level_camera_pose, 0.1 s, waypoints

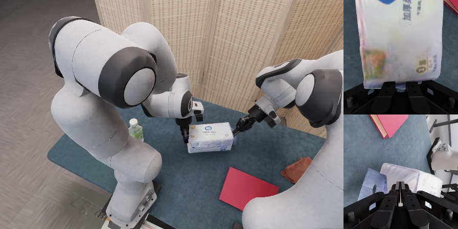R 297 764 519, -69 64 -35, -57 -77 -28, 1. L 67 792 500, 12 96 -26, 5 -26 -96, 6. Camera 892, 0 77 64, 100 0 0
R574691380431564465443423472001 L517698375512596474505474404006

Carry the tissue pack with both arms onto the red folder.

R571690378429561466445421473001 L517695375512596475504475403006
